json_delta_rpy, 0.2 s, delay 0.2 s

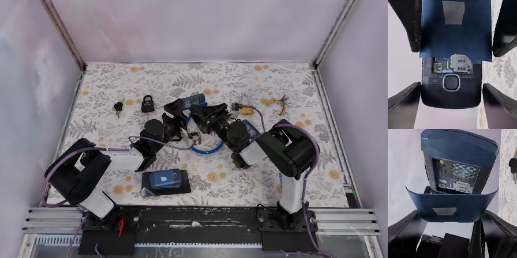R 352 10 173, 79 60 8, 7 4 -100, 58. L 363 61 176, 77 -62 -11, -17 -4 -98, 57. Camera -176 -5 950, 50 2 -86, 1 -100 -2

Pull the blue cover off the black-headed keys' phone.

{"right": {"position": {"x": -16.4, "y": -3.2, "z": 0.9}, "rotation": {"roll": -9.2, "pitch": -8.1, "yaw": 7.1}, "grip": 0.20}, "left": {"position": {"x": -5.2, "y": 52.8, "z": -16.8}, "rotation": {"roll": -6.4, "pitch": 8.8, "yaw": 2.7}, "grip": 0.20}}
